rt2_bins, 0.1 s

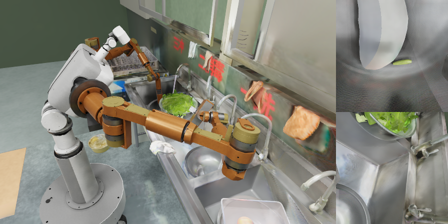R 480 -196 192, 33 78 -53, 69 18 70, 77. L 483 418 -124, 5 -6 -100, -27 -96 4, 76. Camera -18 -994 836, 31 76 -56, 93 -38 0

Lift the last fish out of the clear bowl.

0 128 128 128 128 128 128 25 125 123 143 123 137 138 28
